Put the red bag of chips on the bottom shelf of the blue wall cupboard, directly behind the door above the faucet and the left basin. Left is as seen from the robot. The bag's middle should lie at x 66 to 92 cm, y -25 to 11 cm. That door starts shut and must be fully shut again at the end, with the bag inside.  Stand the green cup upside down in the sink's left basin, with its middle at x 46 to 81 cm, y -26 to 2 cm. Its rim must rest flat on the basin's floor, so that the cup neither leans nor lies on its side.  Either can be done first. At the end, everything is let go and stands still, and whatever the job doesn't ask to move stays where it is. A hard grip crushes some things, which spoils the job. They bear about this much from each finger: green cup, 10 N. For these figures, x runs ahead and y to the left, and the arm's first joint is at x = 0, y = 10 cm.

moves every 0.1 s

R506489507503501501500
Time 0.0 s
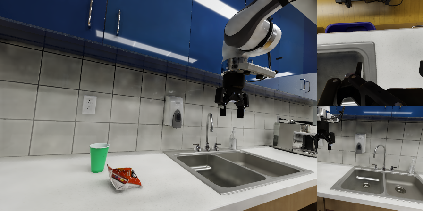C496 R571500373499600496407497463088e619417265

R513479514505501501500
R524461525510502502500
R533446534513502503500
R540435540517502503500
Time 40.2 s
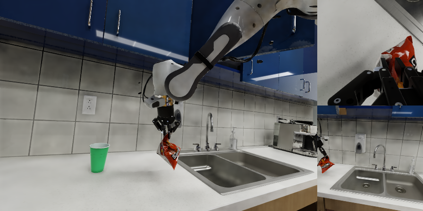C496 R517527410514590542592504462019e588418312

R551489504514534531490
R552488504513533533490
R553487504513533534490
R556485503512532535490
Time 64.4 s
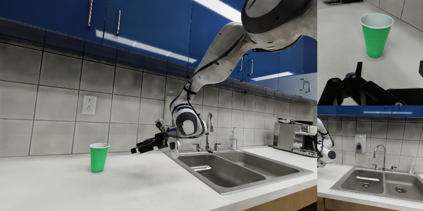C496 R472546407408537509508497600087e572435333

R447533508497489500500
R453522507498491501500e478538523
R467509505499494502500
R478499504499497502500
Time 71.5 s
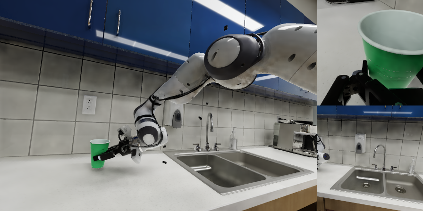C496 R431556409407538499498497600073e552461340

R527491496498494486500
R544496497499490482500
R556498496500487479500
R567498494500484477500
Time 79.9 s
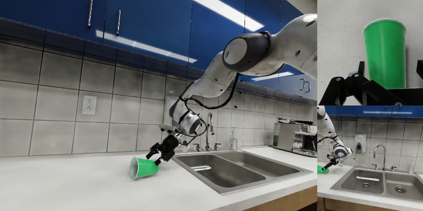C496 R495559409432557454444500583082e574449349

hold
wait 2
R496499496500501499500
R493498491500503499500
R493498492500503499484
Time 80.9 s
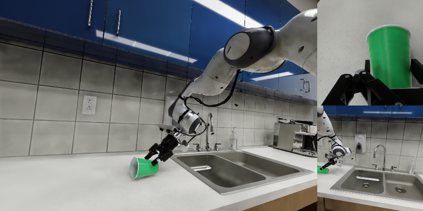C496 R494558406432557455445500584066e574447347

R499501504
R499501503
hold
hold
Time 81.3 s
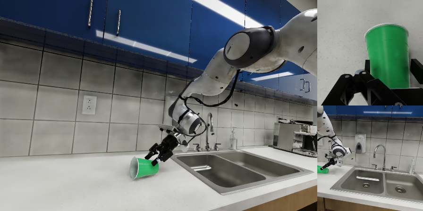C496 R494558407431558456446500584066e574447347

hold
hold
R499500500
R500501500
R500503500
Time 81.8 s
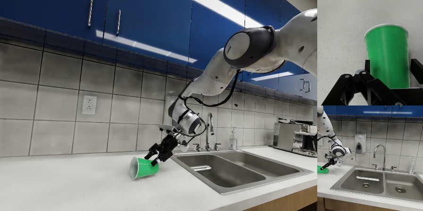C496 R493558407431558456446500584066e574447347

R501504500
R501507501
R500509501
R500512501
R500514502
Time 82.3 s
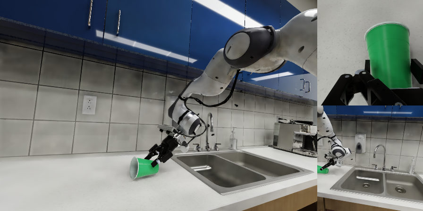C496 R494560406431558456447500585066e574447347

R500515502
R500516503
R499515503
R499514504
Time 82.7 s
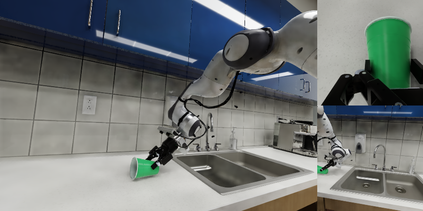C496 R494562406431558456447501585066e573448348

R499511504
R499509504
R499509504
R499509504
R499509504
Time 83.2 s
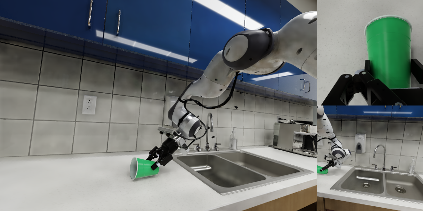C496 R494562406431558456447500585066e573448348

R499508504
R499508504
R499508504
R500507503
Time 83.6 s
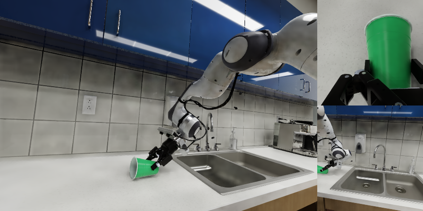C496 R494563406430557457447499585067e573449349

R500507502
R501506501
R501506501
R501505500
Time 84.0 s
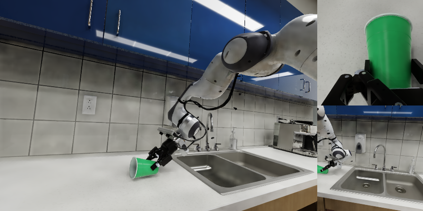C496 R493563407430557457446499584067e573449349

R501505500
R501505500
R501505500
R501505499
R501505499
R502504499
R502504499
R502504499
R502504499
R502500499
R502496499
R502490499
R502484499
R502484499
R502484499
R502485498
R502485498
R503486497
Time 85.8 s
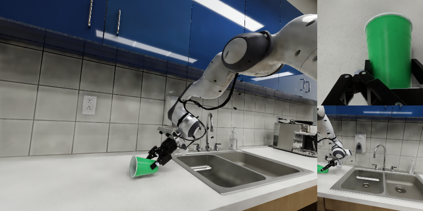C496 R493562408430557457446498584067e573449349

R503488496
R503492495
R502497494
R502501494
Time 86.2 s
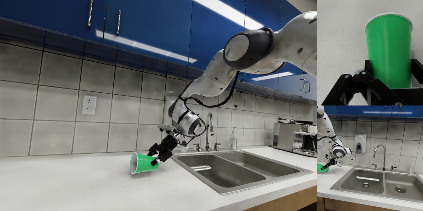C496 R493559408431557456446499584067e574447348

R501503495
R501502497
hold
hold
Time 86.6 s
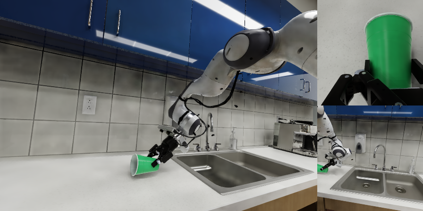C496 R494560407431557456446500584067e574447348

hold
hold
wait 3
R501492501
R502484501501501499500
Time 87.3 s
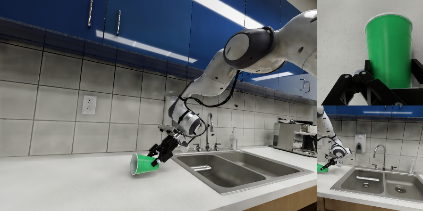C496 R494559407431558456446500584067e574446347

R513472505502500497500
R523463508504500494500
R541461514507500490500
R555463519509500486500
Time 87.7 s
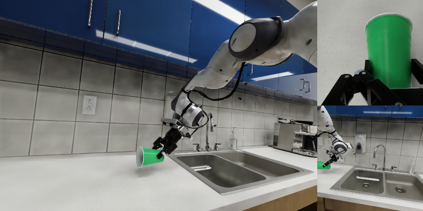C496 R501550411435565459446499584067e577441344

R566471521511499483500
R570478523512499482500
R571485524513499480500
R571491525513499479500
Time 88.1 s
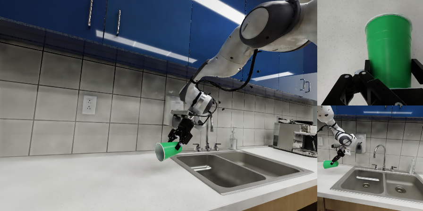C496 R524542419450580466444500583067e582433338

R570492526515498477500
R569492527515497475500
R569491527516496474500
R569490528517496472500
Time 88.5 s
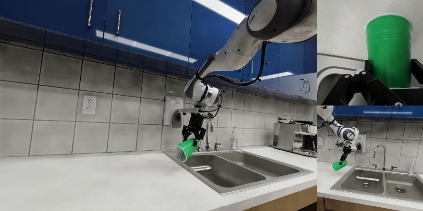C496 R548539426475594477442504581067e585429333

R570494528518496471500
R570497527518496470500
R568506525518496471500
R568513525519497471500e501496493
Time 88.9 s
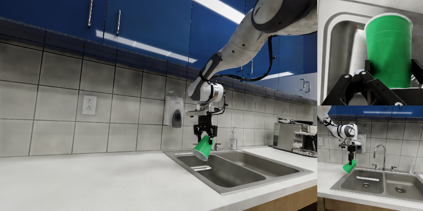C496 R573538434508599493441510580067e585426329

R565523524519498473500e497500498
R563530523519498475500
R560537522519498477500
R558543524519498477500
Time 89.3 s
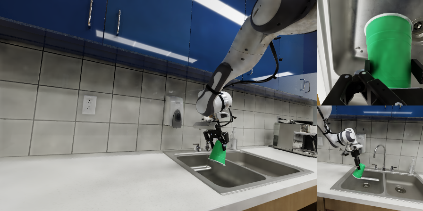C496 R592544439532594509444511582067e585426329

R554550525518499478500
R551555526517499479500
R544558526516498481500
R538560527514498482500
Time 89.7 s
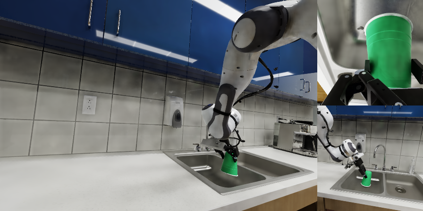C496 R612561443552582523449508586066e574436336

R526558525511497486500
R516557523508497489500
R506550522506496492500
R500544522504496494500
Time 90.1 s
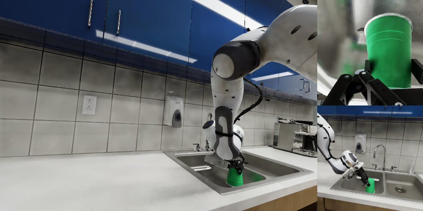C496 R620576444559575528451507587066e563450343

R496535520503495496500
R493530518502496498500
R492522516501496499500
R491517514500496500500
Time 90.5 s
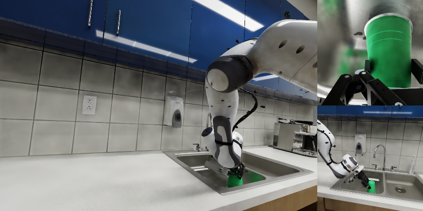C496 R621582446562573530450507586066e560458345

R490513513500497501500
R490512512500497502500
R491512511500497502500
R491513510500497502500
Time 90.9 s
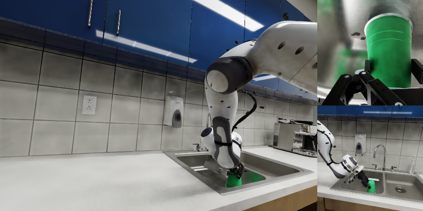C496 R619582447561573531449506586066e559459346

R493512509
R497509507
R499505505
R501502502
